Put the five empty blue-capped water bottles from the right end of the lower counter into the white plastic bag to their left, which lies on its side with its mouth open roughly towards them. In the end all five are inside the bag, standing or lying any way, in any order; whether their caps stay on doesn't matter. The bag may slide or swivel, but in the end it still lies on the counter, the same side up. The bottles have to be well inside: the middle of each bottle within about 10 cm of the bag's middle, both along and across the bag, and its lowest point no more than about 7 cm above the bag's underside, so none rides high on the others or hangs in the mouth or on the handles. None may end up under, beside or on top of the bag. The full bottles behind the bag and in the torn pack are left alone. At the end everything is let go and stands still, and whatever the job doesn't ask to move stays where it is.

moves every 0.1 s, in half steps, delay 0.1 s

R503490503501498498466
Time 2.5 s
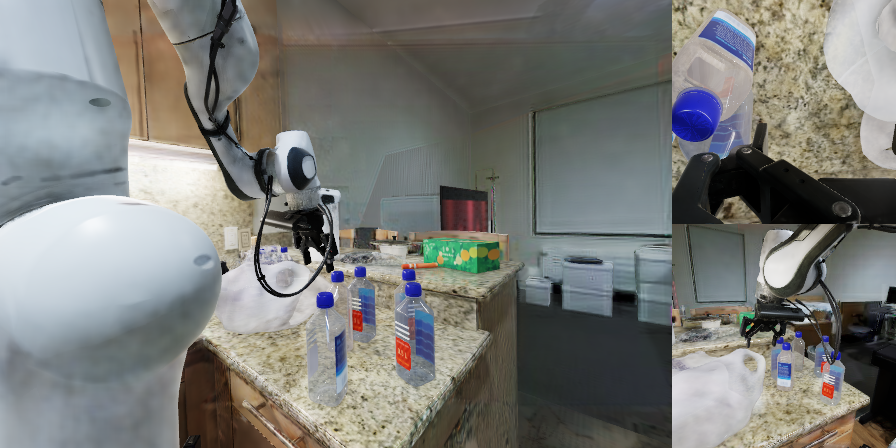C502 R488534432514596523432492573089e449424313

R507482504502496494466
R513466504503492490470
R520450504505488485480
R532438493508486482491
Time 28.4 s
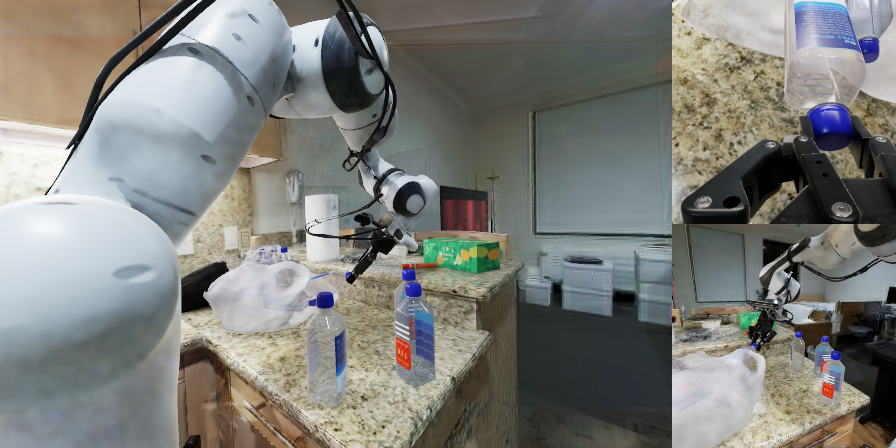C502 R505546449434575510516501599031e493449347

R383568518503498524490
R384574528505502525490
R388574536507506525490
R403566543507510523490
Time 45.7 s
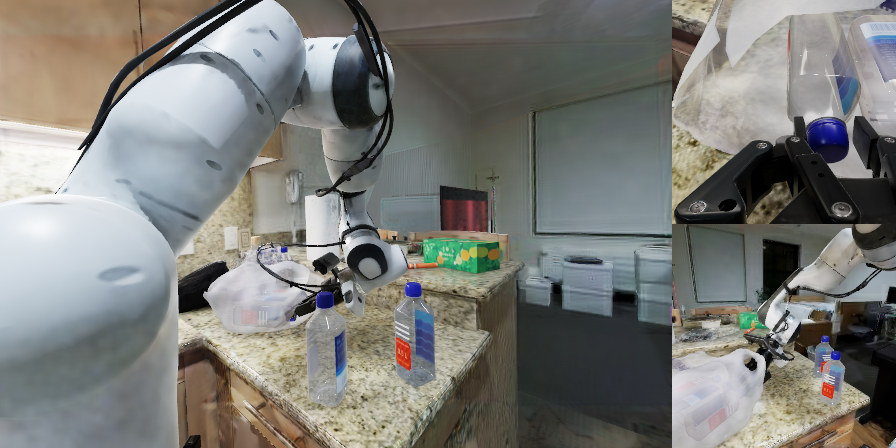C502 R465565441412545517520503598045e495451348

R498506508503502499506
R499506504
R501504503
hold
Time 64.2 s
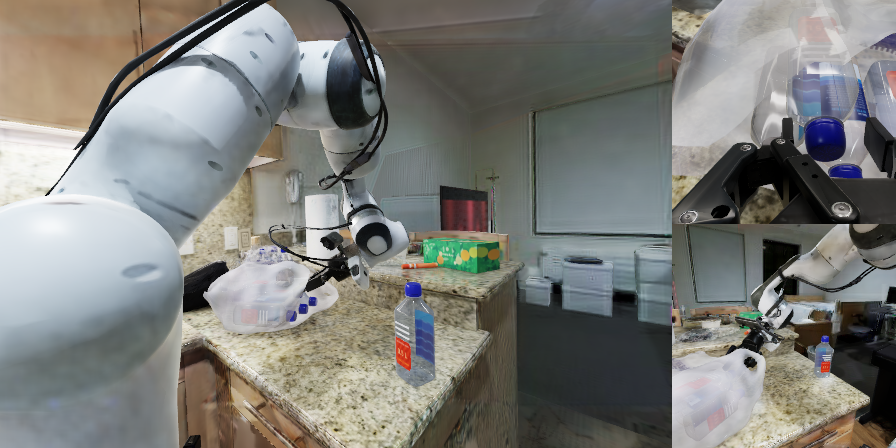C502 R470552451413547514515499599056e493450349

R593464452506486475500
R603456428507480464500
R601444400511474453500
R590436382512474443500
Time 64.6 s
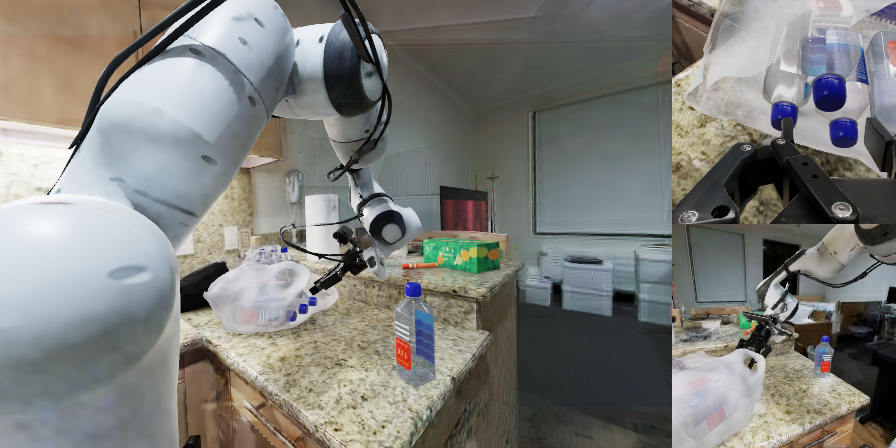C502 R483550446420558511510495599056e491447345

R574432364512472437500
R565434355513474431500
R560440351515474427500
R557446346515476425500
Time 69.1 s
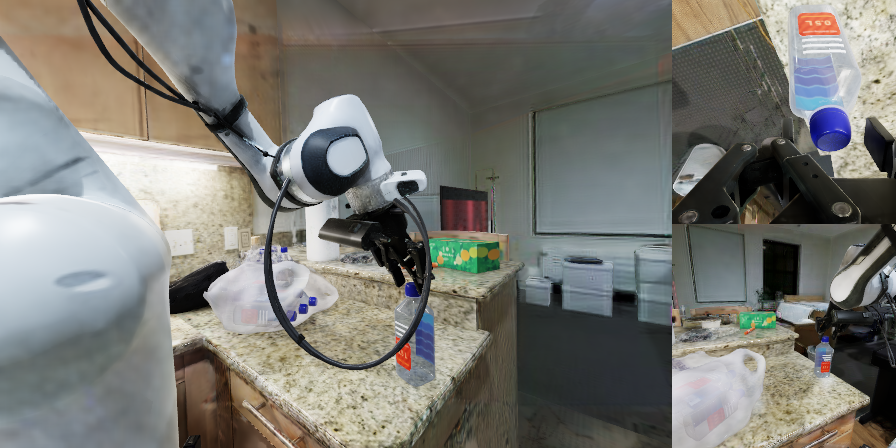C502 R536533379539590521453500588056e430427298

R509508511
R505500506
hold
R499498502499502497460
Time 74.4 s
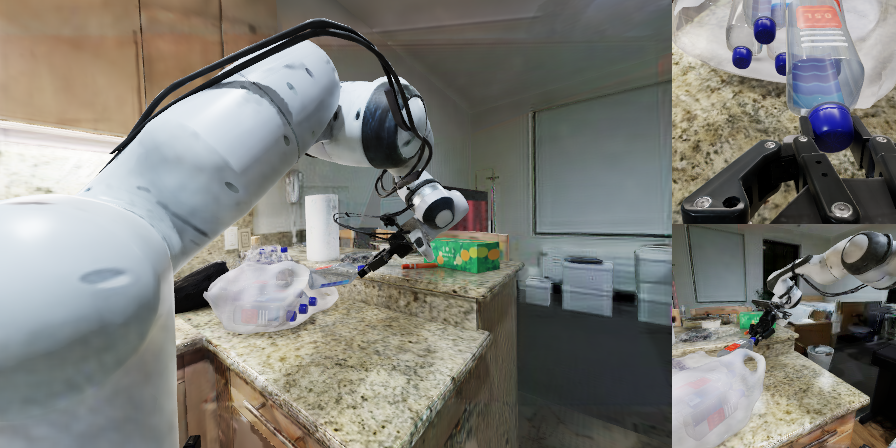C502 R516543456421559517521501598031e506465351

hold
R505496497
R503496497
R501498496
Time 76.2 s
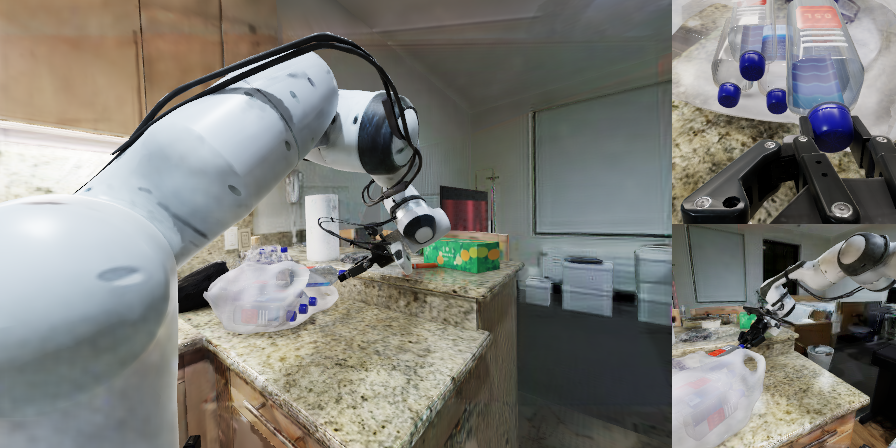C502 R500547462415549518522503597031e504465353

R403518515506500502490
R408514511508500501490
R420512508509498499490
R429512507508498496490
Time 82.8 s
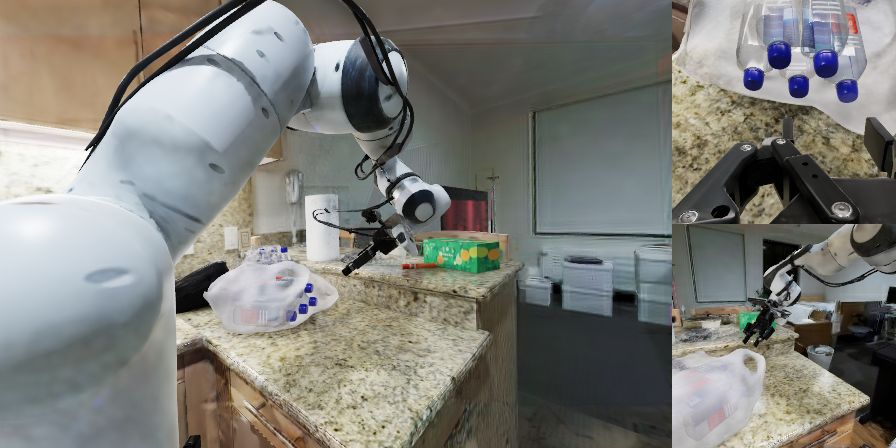C502 R505539453423561516521501598056e499454347

done
